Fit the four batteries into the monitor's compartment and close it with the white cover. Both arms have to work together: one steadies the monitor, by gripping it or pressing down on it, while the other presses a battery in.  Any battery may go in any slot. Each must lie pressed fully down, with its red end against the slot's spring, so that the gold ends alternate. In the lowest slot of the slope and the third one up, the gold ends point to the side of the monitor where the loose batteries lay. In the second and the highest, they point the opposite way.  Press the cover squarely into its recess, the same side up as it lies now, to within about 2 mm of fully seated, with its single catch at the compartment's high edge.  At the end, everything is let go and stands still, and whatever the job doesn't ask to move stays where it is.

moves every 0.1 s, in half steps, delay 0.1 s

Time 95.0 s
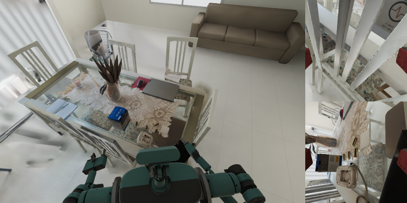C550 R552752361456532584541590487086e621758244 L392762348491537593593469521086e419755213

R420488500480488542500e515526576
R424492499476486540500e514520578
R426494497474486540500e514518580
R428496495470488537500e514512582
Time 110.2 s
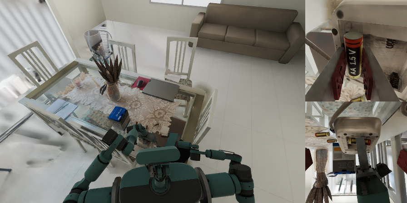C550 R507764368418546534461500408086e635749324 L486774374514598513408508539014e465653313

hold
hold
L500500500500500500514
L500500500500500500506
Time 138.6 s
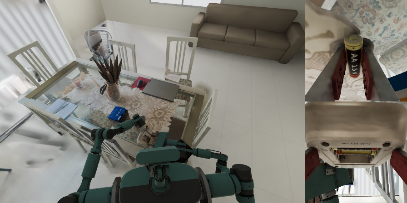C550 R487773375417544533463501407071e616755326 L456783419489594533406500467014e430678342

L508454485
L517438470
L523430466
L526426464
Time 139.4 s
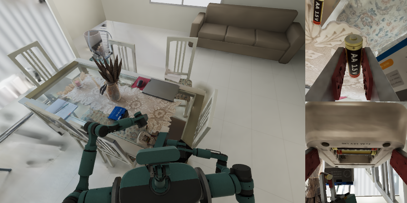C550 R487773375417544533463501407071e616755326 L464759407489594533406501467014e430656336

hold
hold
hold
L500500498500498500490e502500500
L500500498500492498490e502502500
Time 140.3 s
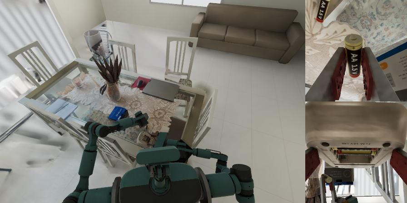C550 R487773375417544533463501407071e616755326 L464758406488594531412504453014e431655335

L507506487499458490490e510508501
L508506485499454490490e510510501
L510508483499452488490e510510501
L510508481497450488490e510510501
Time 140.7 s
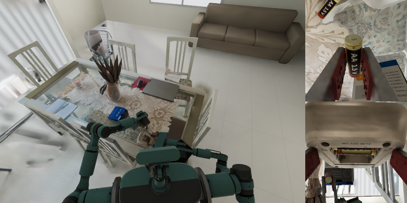C550 R487773375417544533463501407071e616755326 L466760403487596526434511426014e433657335

L512506479497446490490e512512501
L514506477497444490490e512512499
L514508475497444490490e510510499
L512508475499446490490e510508499
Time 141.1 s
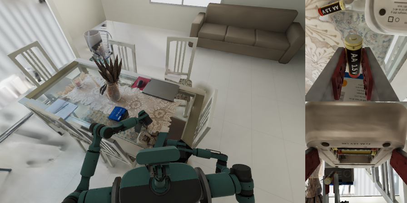C550 R487773375417544533463501407071e616755326 L468761398486597518472514405014e435660335

L514506475499448492490e510508499
L514504477497448494490e512512499
L516504477497450494490e512512499
L514504477497454494490e510510499
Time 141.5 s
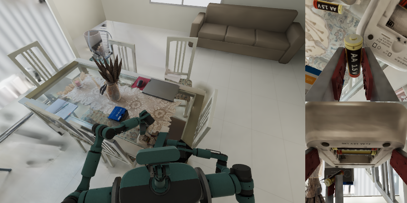C550 R487773375417544533463501407071e616755326 L471762393486598511513513402014e437662335

L512504479496458496490e508508499
L512502481498464498490e508508499
L512504483498470498490e506506499
L509502489498474498490e506506501
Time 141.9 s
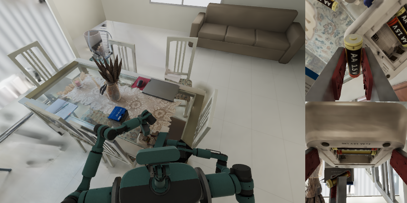C550 R487773375417544533463501407071e616755326 L474763389487599505543510410014e439663335

L507500491498482500490e504504500
L503500494500490500490e502502500
Le500500500
hold
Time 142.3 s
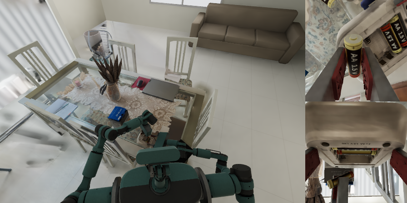C550 R487773375417544533463501407071e616755326 L475763387487599502553509416014e440664335

hold
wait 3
L502502498498496500490e502504500
L507506491498484500490e504508500
L510512483498468498490e506510501
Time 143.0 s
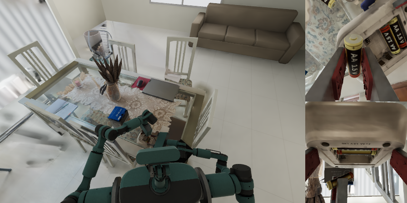C550 R487773375417544533463501407071e616755326 L476763387487599502556509418014e440665335

L512516479496460498490e508514501
L516516475496456500490e512520499
L517516473496454502490e514520499
L516514475494458501490e512518499
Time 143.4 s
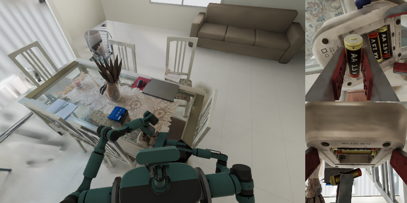C550 R487773375417544533463501407071e616755326 L479766382489599496580507440014e442667335

L514512479496466502490e508514499
L509508487498480500490e504506500
L503502494e500500500
hold
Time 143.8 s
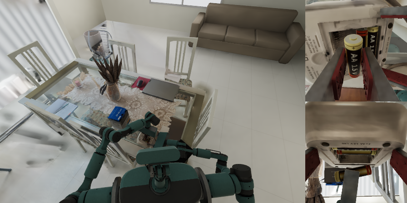C550 R487773375417544533463501407071e616755326 L481768379489599491590506458014e444670335

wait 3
L500504500
L498506500
L498506500498500502490
L498506500e487524511
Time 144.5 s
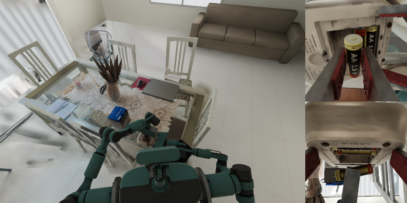C550 R487773375417544533463501407071e616755326 L481769378490599490591505458014e443670335

L498508500e483520512
L498508498
L498506498498502502490
L498506500
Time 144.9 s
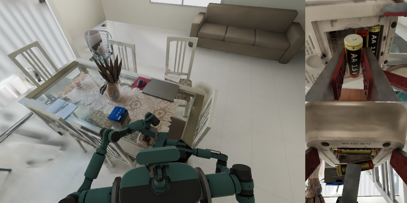C550 R487773375417544533463501407071e616755326 L481770378489599489591506458014e442673337

L498506500
L500504498
hold
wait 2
L500500500500500500514
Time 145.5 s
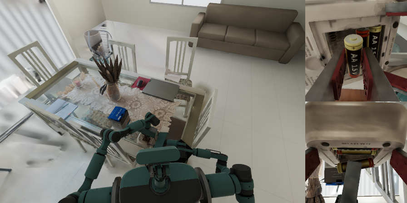C550 R487773375417544533463501407071e616755326 L481771378489599489590506458014e442675337

L500500500500500500507
hold
hold
hold
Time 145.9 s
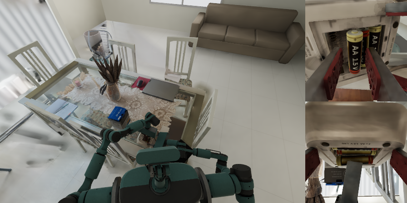C550 R487773375417544533463501407071e616755326 L481771378489599489590506458021e442674337

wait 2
L504488498
L508474497
L506480499500500500480
L502492500500500500479
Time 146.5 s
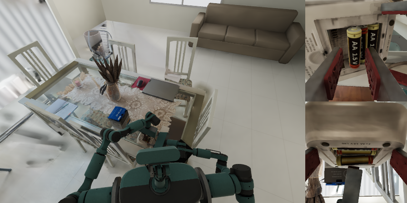C550 R487773375417544533463501407071e616755326 L481768378488599489590506457014e443673336

L500498500500500500494
hold
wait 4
L498502496
L497506492
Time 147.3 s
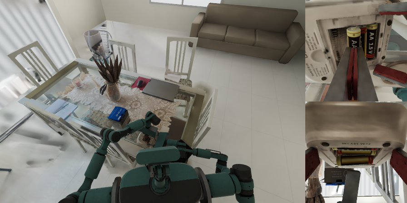C550 R487773375417544533463501407071e616755326 L481768378488599489590506457000e442673336

L495506491
L493506493
L493506493
L495506491
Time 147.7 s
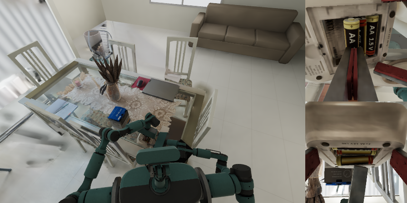C550 R487773375417544533463501407071e616755326 L480769376488599489590506457000e441671337

L494506495e485502507
L496506502e487508507
L496508504
L496506502
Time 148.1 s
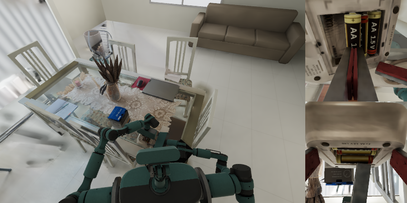C550 R487773375417544533463501407071e616755326 L480770375488599489590506457000e439671337

L496506502
L496508502
L496508500
L498504500
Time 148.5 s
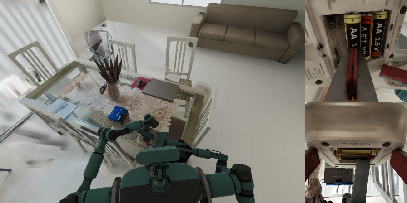C550 R487773375417544533463501407071e616755326 L479771375488599489590506457000e439672338

L498504502
L498504502
hold
L498504500
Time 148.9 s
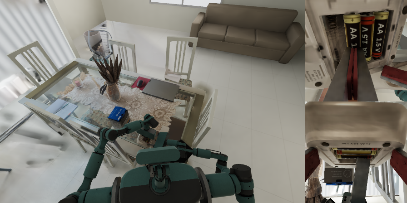C550 R487773375417544533463501407071e616755326 L478772375489599489590506458000e438672338

L498504500
L500504500
L498504500
L498506502
L500500500
L500500500
L498500502
L500498500
L500498500
L500498498
hold
L504486498
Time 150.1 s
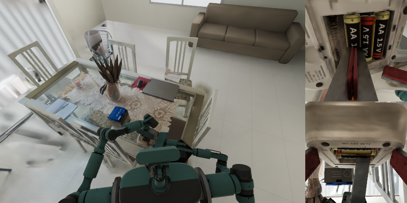C550 R487773375417545533463501407071e616755326 L478772376489599489590505457000e438672338

L508476499
L506456517500500500527
L505438533500500500527
L504434541500500500516
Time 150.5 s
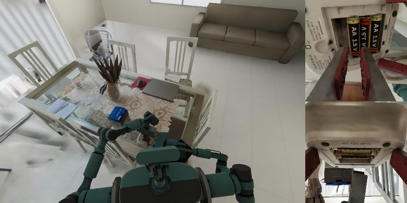C550 R487773375417544533463501407071e616755326 L479765378488599488590506458019e440671337

L504434545
L502464524
L502494502
hold
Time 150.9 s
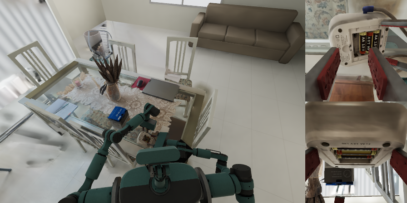C550 R487773375417544533463501407071e616755326 L479754385488599489590506457027e444675336

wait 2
L500504504502498500500e498498502
L500516518508494499500e494498501
L500532536516488498500e492498503
L499542548522484496500e489498505
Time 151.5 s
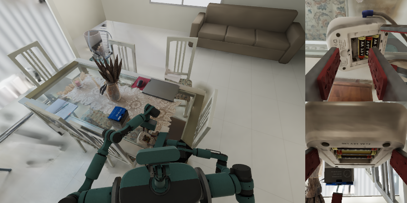C550 R487773375417544533463501407071e616755326 L480757387489599493592507461027e444675336

L499548554525482494500e487498507
L499552556525480492500e487500507
L499552552525480490500e485500507
L499548548523482488500e483496506
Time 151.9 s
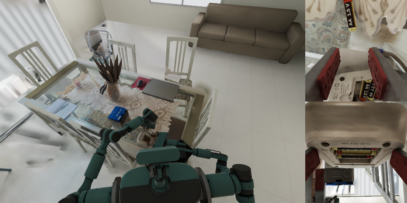C550 R487773375417544533463501407071e616755326 L480768399494599510597508476027e441675337

L498542542519484486500e485498507
L497534530515488487500e487496505
L498524520511492491500e492498503
L499514512507494495500e494500501
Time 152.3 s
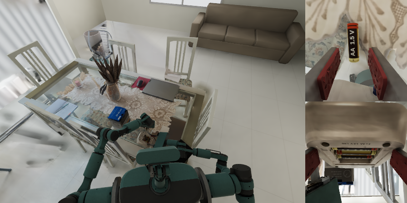C550 R487773375417544533463501407071e616755326 L480777406502597523599501488027e439675338

L499504506e498500502
hold
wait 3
L500508498
L502518498502496500500
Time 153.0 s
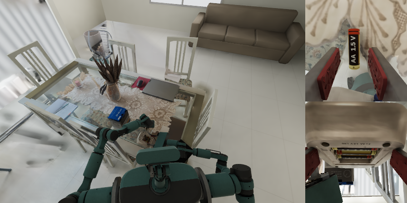C550 R487773375417544533463501407071e616755326 L480778408503597525600500490027e438675339

L502520502
L502520502
L500518504
L500516504
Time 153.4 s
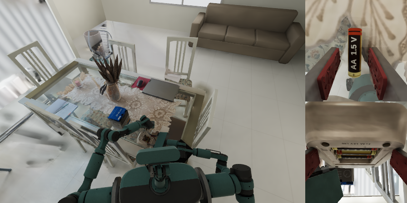C550 R487773375417544533463501407071e616755326 L480782408502597526600500492027e439677339

L500510502498502500480
L502504498498502500480
L500500498500500500493
L500500500500500500494
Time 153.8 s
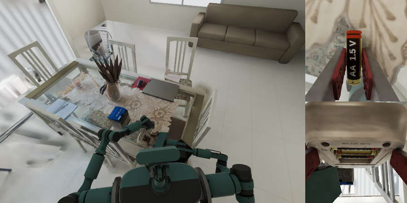C550 R487773375417544533463501407071e616755326 L480783409503597526600499491014e439680339

L500500500500500500494
L500500500500500500494
L500490502
L498480502
L498464502
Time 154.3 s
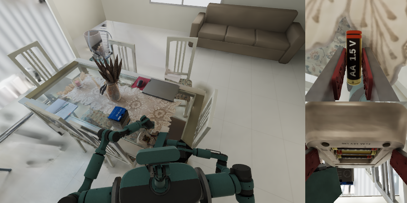C550 R487773375417544533463501407071e616755326 L480782409502597526600500491014e439679339

L500452502
L500470502
L500492502
hold
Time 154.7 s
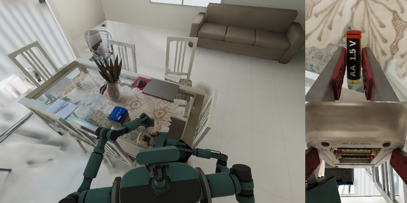C550 R487773375417544533463501407071e616755326 L480776409502596526600500491014e438674339

hold
hold
L511490493502504500490e507486495
L533468471506512505490e522458482
L547448448507520511490e538432465
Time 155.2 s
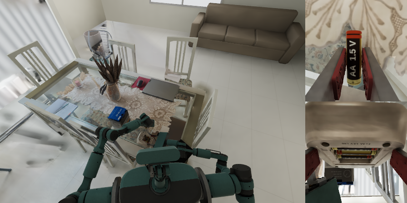C550 R487773375417544533463501407071e616755326 L481774407502596527599501489014e439671337

L540446436509524515490e545422452
L522458438508522517490e541430452
L508474461507514513490e528456465
L503488488504504504490e512484485
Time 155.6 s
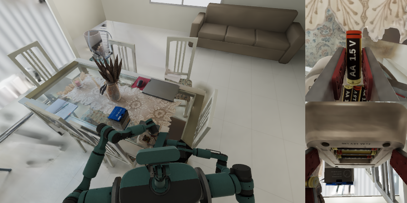C550 R487773375417544533463501407071e616755326 L488765394497595531596512474014e447658329

hold
hold
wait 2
L499502490502502502490e507494493
L491504467503508510490e523478474
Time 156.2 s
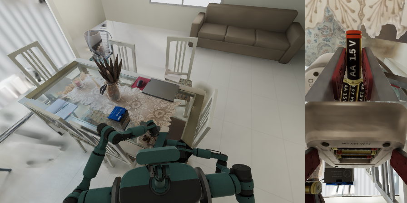C550 R487773375417544533463501407071e616755326 L489764393496594533595513472014e449655327

L477508446506514519490e541466452
L458510440508514523490e548464440
L445510448506512525490e544472442
L457502472504506517490e530484461
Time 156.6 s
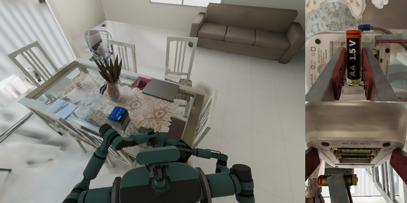C550 R487773375417544533463501407071e616755326 L482767381486592537589527465014e456650318

L483498492503502506490e512494483
hold
hold
hold
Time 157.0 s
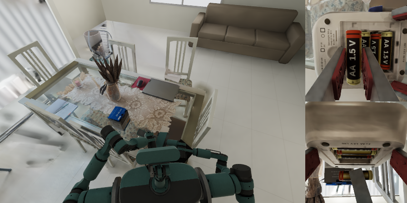C550 R487773375417544533463501407071e616755326 L478767379482591538587532464014e459648314

hold
L500502502
L498506502
L498506502
L498506502
L498506504498500500490
L498506504
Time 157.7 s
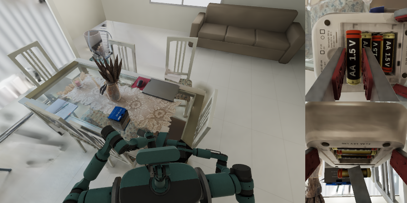C550 R487773375417544533463501407071e616755326 L478768379482591538587532464014e459649314

L498506502
L500504502
hold
hold
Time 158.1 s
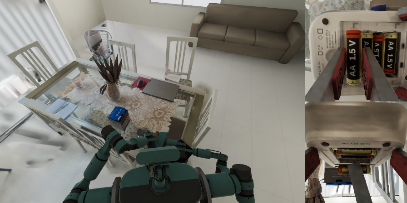C550 R487773375417544533463501407071e616755326 L477769380482591538587532464014e459649315

hold
hold
L500500500498498500514
L500500500498498500507
hold
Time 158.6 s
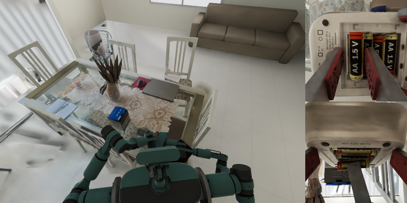C550 R487773375417544533463501407071e616755326 L478769380482591537588532464022e459650316

hold
hold
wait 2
L502492498
L504484498
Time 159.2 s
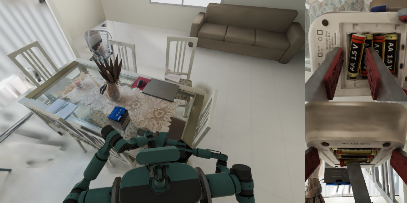C550 R487773375417544533463501407071e616755326 L477769380482591537588532464021e459650316

L504488500500500500480
L502494498500500500480
L502498498500500500494
hold
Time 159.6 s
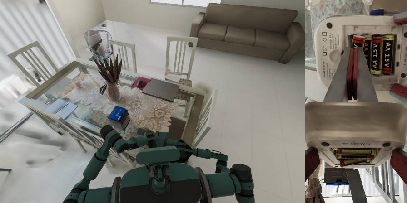C550 R487773375417544533463501407071e616755326 L478767380482591537587532464000e458649316

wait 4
L501500506
L505502513
L507504513
L505506511
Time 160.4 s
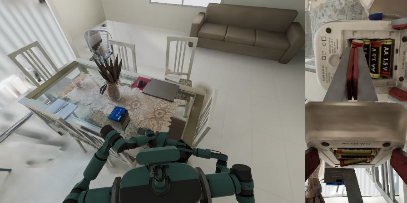C550 R487773375417544533463501407071e616755326 L479767381482591537587532464000e458650316

L505506513
L505504513
L501506506
L498508502
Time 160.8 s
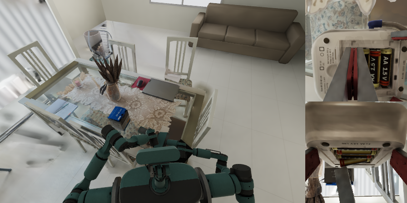C550 R487773375417544533463501407071e616755326 L480768384482591537588532464000e458652318

L498508502
L498506502
L498506500
L498508500
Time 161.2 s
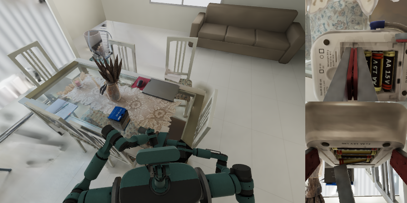C550 R487773375417544533463501407071e616755326 L480769384482591537588532464000e458653319

L498506500
L500500500
L500500500
L498500498
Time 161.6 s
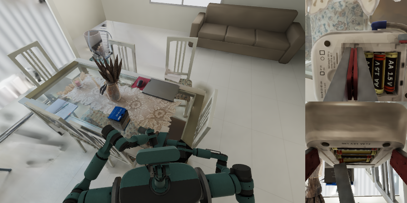C550 R487773375417545533463501407071e616755326 L479769385482591537587532464000e458653319

L500498498
L500496498
hold
L502484498
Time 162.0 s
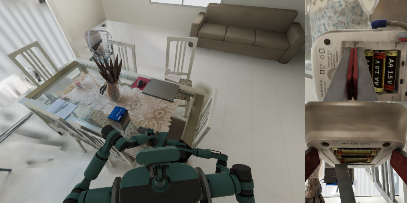C550 R487773375417544533463501407071e616755326 L479769384482591537587532464000e458652318

L506468499
L477444512500500500540
L448426523500500500540
L439420528502498500528
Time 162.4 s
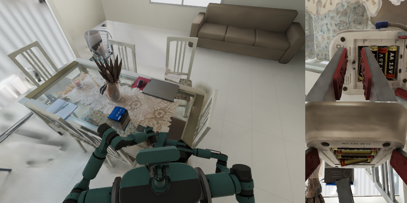C550 R487773375417544533463501407071e616755326 L476761385482591536588532464022e453647318

L441420528502500500509
L468454517
L493488505
hold
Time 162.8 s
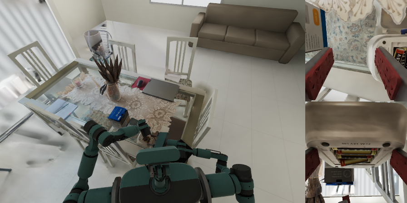C550 R487773375417544533463501407071e616755326 L466748390481591538587533464041e444638318

hold
L500498500500500500460
L500496500500500500460
L500498500500500500476
